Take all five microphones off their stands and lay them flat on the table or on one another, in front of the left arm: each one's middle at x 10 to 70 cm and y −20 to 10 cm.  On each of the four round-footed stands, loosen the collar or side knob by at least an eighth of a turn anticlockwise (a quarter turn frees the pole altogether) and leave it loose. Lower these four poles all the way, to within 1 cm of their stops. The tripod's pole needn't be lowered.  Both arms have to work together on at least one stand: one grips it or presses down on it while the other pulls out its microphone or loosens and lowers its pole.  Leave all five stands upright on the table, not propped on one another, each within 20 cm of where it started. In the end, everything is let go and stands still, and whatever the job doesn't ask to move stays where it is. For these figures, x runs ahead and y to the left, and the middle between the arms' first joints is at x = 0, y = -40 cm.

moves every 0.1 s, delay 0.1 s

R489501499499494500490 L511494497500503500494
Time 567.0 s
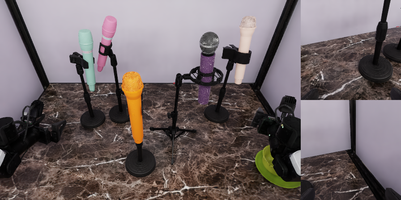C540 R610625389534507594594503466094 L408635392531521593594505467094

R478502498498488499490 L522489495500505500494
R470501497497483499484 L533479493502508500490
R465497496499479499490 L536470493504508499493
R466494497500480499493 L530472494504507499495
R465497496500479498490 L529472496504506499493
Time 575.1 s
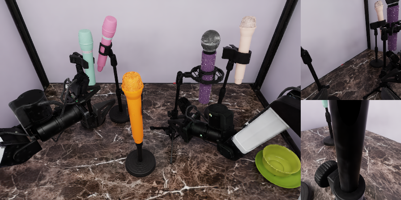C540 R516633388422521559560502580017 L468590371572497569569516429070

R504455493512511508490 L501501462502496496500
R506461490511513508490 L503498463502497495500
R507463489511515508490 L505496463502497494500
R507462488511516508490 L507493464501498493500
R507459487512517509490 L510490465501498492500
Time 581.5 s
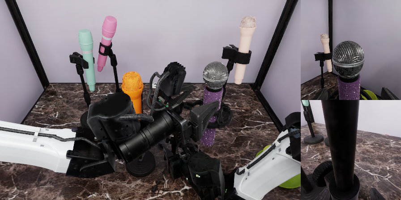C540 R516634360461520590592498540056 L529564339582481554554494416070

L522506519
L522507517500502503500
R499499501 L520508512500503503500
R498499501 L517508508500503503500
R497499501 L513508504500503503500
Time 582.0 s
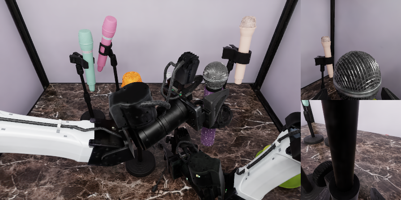C540 R516634360461520590592498540056 L535563346581480555555494417070

R496499501 L510508502499502502500
R496499501 L507507501499502502500
R496499502 L505507500
R496498501500500501460 L504508500499502503460
R496499501500500501460 L504508500499502503460
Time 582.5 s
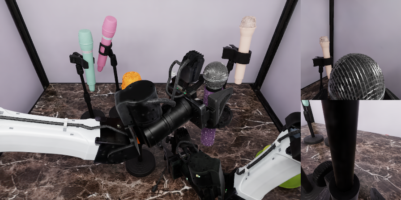C540 R516634360461520590592498540049 L537563347581480555555494417063

R496499501500500501460 L504508500500502503460
R498499502500501500482 L503508501500501502460
R497499502500501500483 L503507501500500502460
R497499501500501500483 L502507501500500502460
R497499501 L502506500
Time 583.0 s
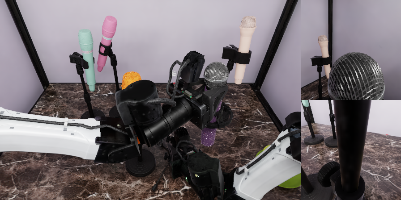C540 R516634360462520590592498539017 L538563346582481554553493416040

R498502500 L499495499501500499490
R499505500499499499490 L497485499501500497490
R500507499 L495475499502500496490
R500508498498498498490 L493466498502500494490
R499509497498497498490 L492461498502500496490
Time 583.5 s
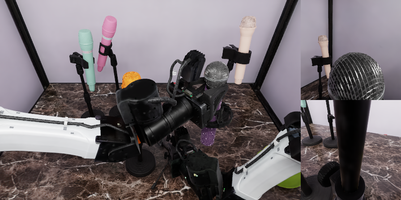C540 R516634361463520591593499538017 L538563347582481554554494416040

R499509497498497497490 L492456499501500497490
R500510496498497497490 L491446499501500498490
R501510496498498496490 L490437498501500498490
R503512496498498495490 L487425498502500496490
R505515496498498493490 L484430497503500493490
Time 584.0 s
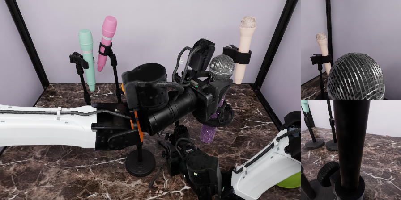C540 R514632361462518591592503538017 L540560348584491554554496416040

R506518496497498491490 L481422497505500490490
R507521495497498490490 L478423496506500487490
R507520496497498490490 L478422496507500484490
R507520496497499490490 L477424495509499482490
R506519497497499490490 L476421495510499480490
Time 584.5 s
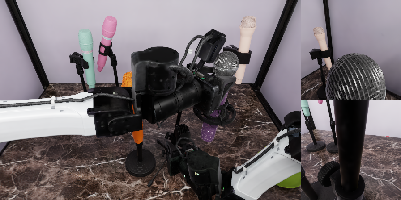C540 R514631361461517591592505538017 L541560348584503554554497416040

R505518496498499491490 L476420495511499480490
R505516497498499491490 L476419495511499480490
R504514498498499492490 L477421495511499480490
R504514498498499492490 L477423495511499480490
R504514498498499492490 L478424495511499479490
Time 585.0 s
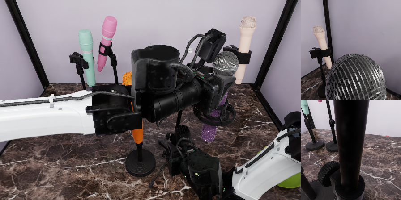C540 R515632361462517591592504538017 L541559348585504553553497415040

R503516497498499492490 L478426496510499479490
R503517497497499493490 L478429496510498480490
R503519497497499493490 L479431496509498480490
R504522497496499492490 L480432497508499480490
R505525496495499491490 L481427498507499480490
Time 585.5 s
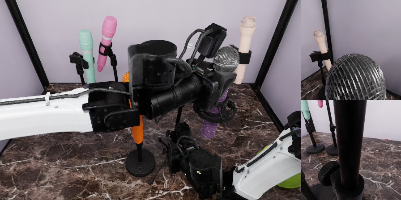C540 R514628361462513591592504538017 L540555347585502552552500415040

R506530496494499490490 L482425498506499481490
R507534495493499490490 L484430499506499481490
R508541495491500489490 L486431499506499480490
R509548494490500488490 L488433500506499480490
R510550494489500487490 L489435500506499479490
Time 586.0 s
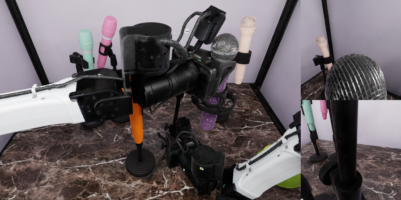C540 R513622362461507592592505539017 L538549347585503552552501415040

R511552494489500487490 L490433501506498478490
R512556494488500486490 L492435502506498477490
R512558494487501485490 L493434502507498477490
R513559495487502485490 L494435503507498476490
R514561495487502484490 L496437503507498476490
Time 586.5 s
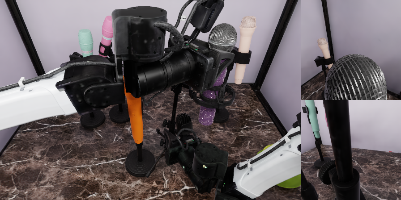C540 R511617362458502591591508542017 L536544346585505552552501414040

R515562496487502484490 L498440504507498476490
R514560496487502484490 L498440504507498475490
R514561496487502484539 L498440504507497475490
R514562495487502484539 L497440504508497475490
R514561496487503484534 L498444504507497475490
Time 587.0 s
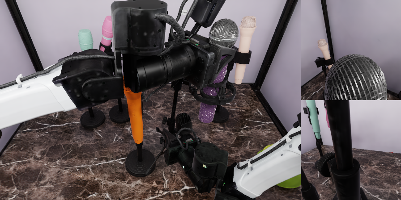C540 R514627361460512591591500541053 L533529346585492553553502415041

R506528498493502494500 L511494505498499487490
R494484503500503512500 L545565511488502507490
R490471505502503517500 L586619520483505524490
R490470505503502518500 L604641523481506533490
R490471505504502516500 L597635521481506532490
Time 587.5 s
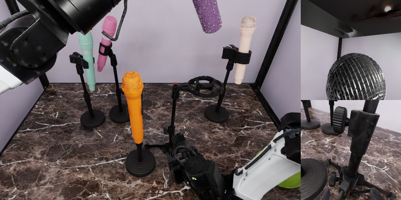C540 R517641359463528589591489541055 L517499344573456552556494417040

R493474504504502513500 L574610516483505526490
R494478503504501510500 L547577510486504518490
R497483502503501507500 L526547505490503511490
R499490501502501504500 L512526502493502506490
R500497501 L506514500496502503490
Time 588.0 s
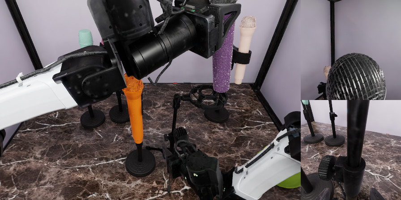C540 R515635360461521590592498540055 L534524348581479554554496416040

L505509500498501502490
R500502499 L504506500
R500503499 L502503500
R500504499 L502501500
R500504499
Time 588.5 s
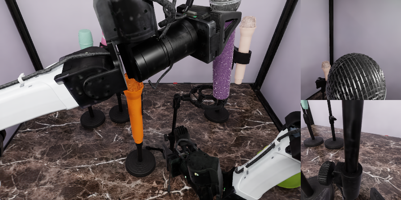C540 R515633361462519590592499539055 L535527347582482554554494416040

R500504500
R500503500
R500503500 L499497500
R500503500 L498496500
R500503500 L498496499
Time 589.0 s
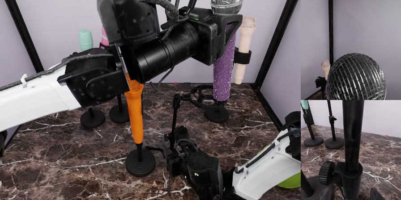C540 R515633361462519590592499539055 L536528348583483554554494416040

R500503500 L498496499
R500503500 L498496499
R500503500 L498496500
R500502500 L498496500
R500502500 L498496500
L498496500
L498496500
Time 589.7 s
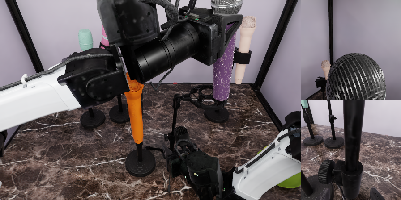C540 R515634361462520590592499539055 L536528348583483554554495416040

L498496500
L498497499
L485493498
L472489497499501499490
L457488495497500500490
L444480493496500499490
L437477491495499498490
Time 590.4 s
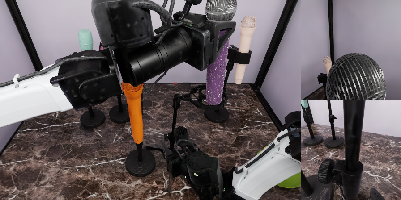C540 R515634361462520590592499539055 L531530347583486554554496416040

L442492487492500500490
L452513486489500504490
L462533486486499509490
L477536490487499509490
L478540489488499511490
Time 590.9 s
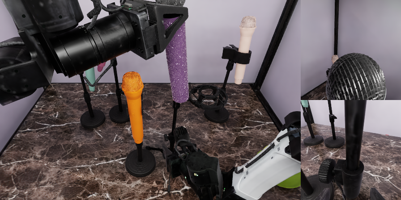C540 R515634360462520590592499539055 L510526343583490554554491416040

L475540486489500512490
L469544483489500514490
L470532486491500511490
R499500503 L468531487492500512490
R497501506 L469535487492500514490
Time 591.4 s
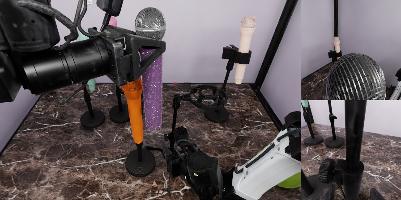C540 R515634360462520590592499539055 L502536338585504553553491416040

R495501508500499500500 L468546486492501517490
R495499508 L474542487493501515490
R498498509 L473543489493501516490
R499497509 L471542489493501517490
R499498509 L467548489493502519490
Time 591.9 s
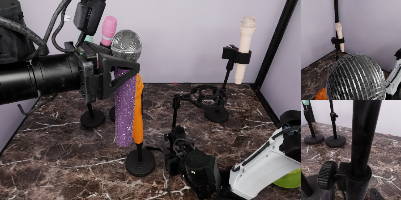C540 R514635362461521589591498541055 L490546335584519551553495415040

R500498508 L473541490493502516490
R499496506 L471542492493502517490
R499495504 L470543493493502517490
R499494503 L466550494493501520490
R500494503501501502500 L472543496494500517490
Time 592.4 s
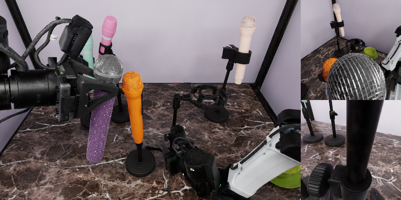C540 R514636363461522589591497541055 L481555331582533547550499413040

R500494503501501502460 L471542497494500517490
R500495503501501502460 L470544499494500517490
R500495502501501502460 L465551500493499520490
R500496501501501502483 L461553500493500521490
R500496501501501502484 L461552499493500521490
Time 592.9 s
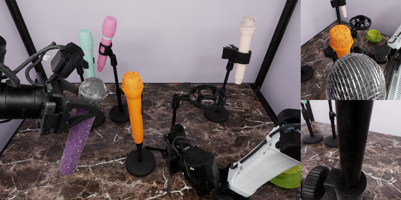C540 R514636364461522589591497541017 L469567331575549544550502413040

R500496501501501502484 L461553500493500521490
R500496501 L462554499493500522490
R500496501 L463554499493500522490
R500496501 L464554499493501522490
R499493501 L464554499493501522490
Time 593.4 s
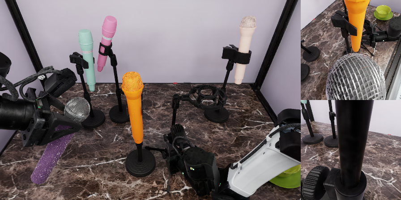C540 R514636364461522589591497541017 L458580333565563542551506414040

R499488502502501503490 L463554499492501521490
R499485502502501504490 L464553499492501521490
R498479503503501505490 L464553498491502520490
R498474504503502507490 L465553498491503520490
R497469505504502508490 L466552497491503520490
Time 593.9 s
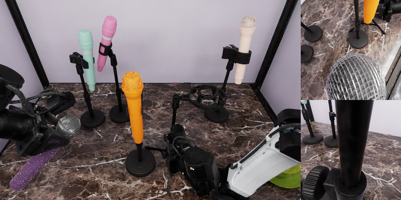C540 R513636364461522589591498541017 L447596336551577539550510414040

R498468509504502508490 L466552497490504519490
R500469513504503507490 L467552496490505519490
R502471516503503506490 L466552496490506518490
R502476520503504505490 L467552494489508517490
R502479523502504504490 L467551493489509516490
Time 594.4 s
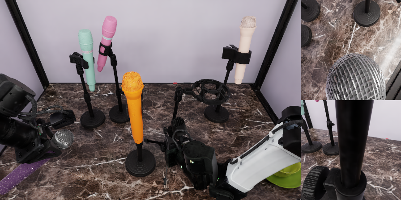C540 R513631368463518591593501537017 L436612339536587533548513413040

R501482525502503503490 L468550493488509515490
R499487517 L478537491490509511490
R499493518501501500490 L479537492490509510490
R498497521500501499490 L479539492490510509490
R499498527500502499490 L473547493488510510490
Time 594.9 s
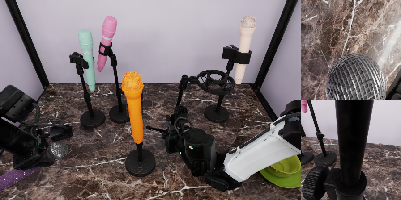C540 R515626377469514594595504531017 L427624341527593525541512409040

R501497534500504499490 L472550492487510509490
R501497535500504499490 L473549491488511508490
R499497529500503499490 L479541490490510505490
R500498532500503499490 L484541489491508504490
R501498535499504499490 L488542489491506502490
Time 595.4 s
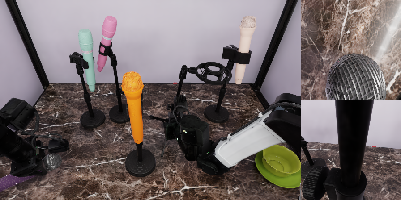C540 R518626391478514597597504522017 L416641342519597515533508406040

R499497528 L492534488492504502490
R501497531499504499490 L494532487492502501490
R501497533499504499490 L497529487493501501490
R498498526 L497525485492500501490
R502498531499504499490 L495524481491500502490
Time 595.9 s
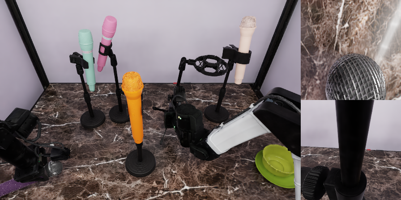C540 R520626405486514598599504514017 L415651343519597513531506405040

R503498533499504499490 L495522480490499502490
R499496526 L495520479490499502490
R501495531500504500490 L495517478490499502516
R502496533499505499490 L494513477489499502516
R499495527500503500490 L494512477489499502516
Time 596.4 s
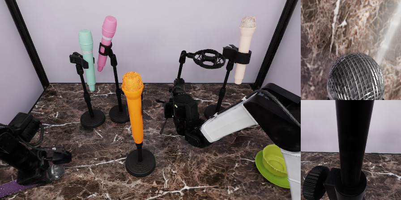C540 R522626415492515599600503507017 L415654343519597512530506405047

R502495529500504500490 L494511475488499502500
R505495529500505500490 L494511472487499502500
R502493531500505500490 L494497470486499502500
R502492528501504501490 L494483468485499502500
R503495518501503501490 L499469471487499499500
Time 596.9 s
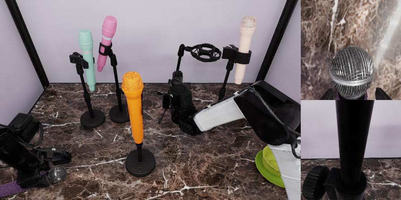C540 R523626428498514599600504501017 L414654341519598511531505405055

R501498510 L505458479491499496500
R500498505 L505468479491499496500
R499503502499500500490 L510472477490498493500
R499507501499500499490 L516474477491498490500
R499505501 L515477479492497490500
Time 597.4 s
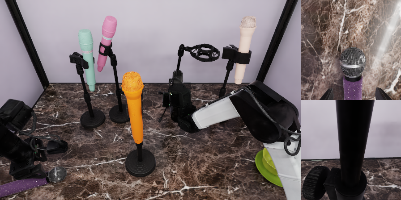C540 R523629431500515599600503499017 L417639342526596513531505405055

R500513500497500497490 L519473482495497488500
R500517499495500496490 L522472483495497487500
R501512498496500497540 L526468484496497485507
R501508498496500497540 L528465487497497483507
R500503499498500498534 L519477486494497488505
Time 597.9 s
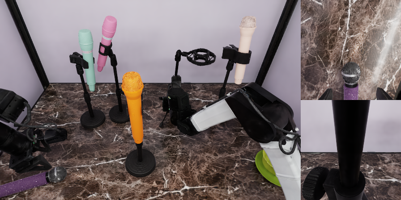C540 R524635431501519598600500499053 L426626343541589521532508406062

R501503498 L518481487494497489500
R502503498 L517484489494497490500
R502504498497501498500 L518483490495498490500
R502503492497501498500 L517482493497498490507
R502502488 L514484494497498491507
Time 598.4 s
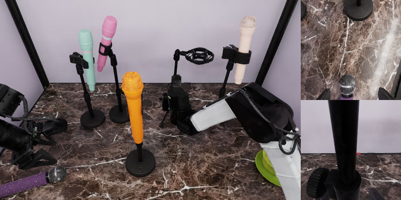C540 R524634431501518598600500499055 L432618342551583524534506406065

R501501484 L512488494496498493505
R502500482498500498500 L509491493496498494500
R502498482 L509492493496498495500
R499492481 L508493494496498495500
R497489482 L508493494496499495500
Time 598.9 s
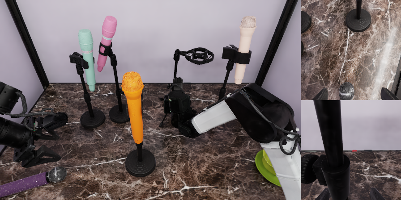C540 R526637429504519598600499497055 L435615342556579526535506406069

R497489481 L507493495496499496500
R497492485 L506495494496499497500
R499495487 L504496493495499497500
R499497489 L503499493495499498500
R499497490 L501499493495499499500
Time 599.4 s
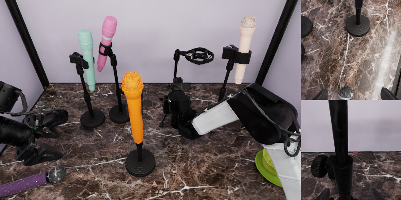C540 R525634426503517598600499497055 L437613343558577527535505407069

R499497490 L501500493495499499500
R499497490 L501500493495499499500
R499497491 L501501493495500499500
R499500494 L500501493496500500500
R500505497 L499502494496500501500
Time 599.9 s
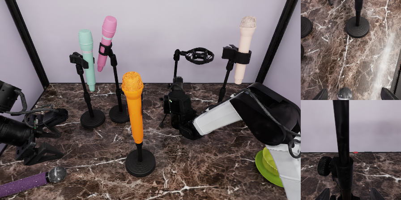C540 R524631424502517598600500498055 L438612342560576526536503407069

R501509499 L499503496497500501500
R502508500 L499503497
R501505500 L499503499
R501504501 L500502500
R501502501
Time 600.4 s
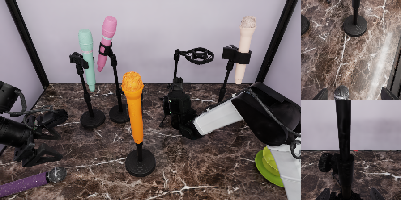C540 R524633424503519598600498498055 L437612341559577524537501407069

R500502501
R500502501
R500502501
R500502501
R500502501
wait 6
R497499486500497501500 L506493502502500497500
R494497471500494501500 L513485503504500493500
R493496466500493501500 L515482504505499492500
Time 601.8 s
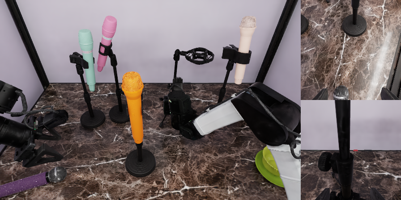C540 R525636421502521598600497498055 L438612341560577523536500407069

R486484460502487503500 L519476506506499489500
R480470460505482507500 L521471508507498487500
R484468468506484508500 L518473508507498489500
R481471467506480507500 L520470508507498487500
R478475465506476506500 L522466508508498486500
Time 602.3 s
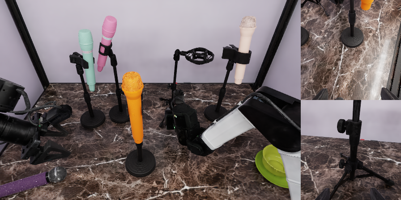C540 R522637407488523597599498513055 L445608341567570525535500406069

R477479460505472505500 L525462508509497484500
R475476460506469506500 L526460509510497484500
R472473463507468507500 L525460510510496484500
R472473464507467507500 L523460512510495484500
R473474465507467507500 L522461513510495484500
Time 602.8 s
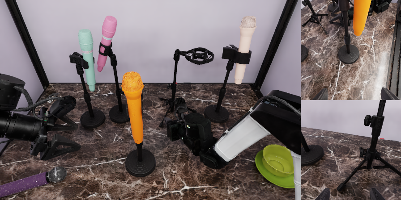C540 R517637394460522589591502541055 L454599341577558528534500406069

R475475466507466506500 L521461513510495484500
R476475467508466507500 L520462512510494484500
R479475469508467507500 L520464511509494484500
R481476470508467507500 L519465511509494484500
R481477468508467507500 L518468512508494484500
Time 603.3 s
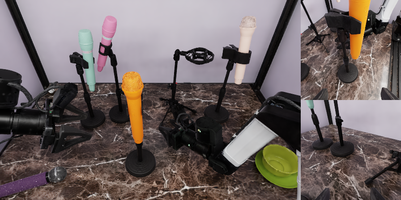C540 R511636384433519572574505567055 L462590341584544532534502406069

R482478467508466506500 L517471512508494485500
R484481466508466506500 L517474512507494485500
R485484466507466506500 L517476511507494486500
R486488466507466505500 L516476511507494485500
R486492466506466505500 L515475510508494484500
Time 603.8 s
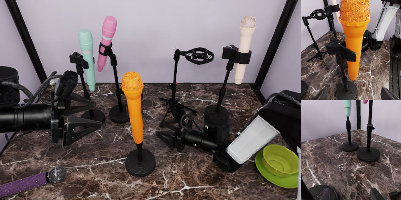C540 R506632376412511546547507588055 L469581341590528535535503406069

R487494468506467504500 L513475510508494484500
R489491475506474504500 L509479510506494487500
R491489477507476504500 L507480510506494487500
R492490479506478504500 L505482509505494488500
R493492481506480504500 L505485507505495489500
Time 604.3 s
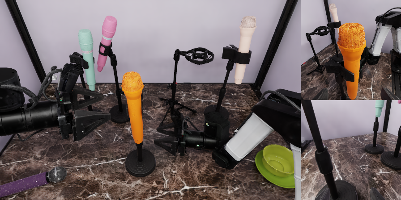C540 R503632367402507516517507598055 L475574342592512537537503407069

R495494484505482503500 L504486507504495490500
R496494484505483503500 L504490507504495491500
R496494486505484503500 L505494506503495492500
R496495487505484503500 L506497505502496493500
R497496489505486502500 L504497505502496494500
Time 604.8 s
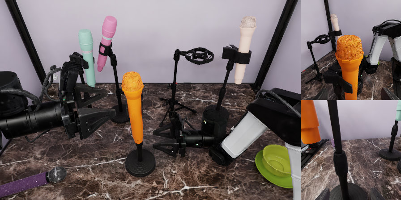C540 R500631362400504500500505600055 L478572342593505538538503407069

R499496492504490502500 L501496506502496494500
R501496494504493501500 L498496506501496495500
R501497496503495501500 L498497506501496496500
R501497498503496501500 L498498506501496497500
R501497499502497501500 L498499506501496497500
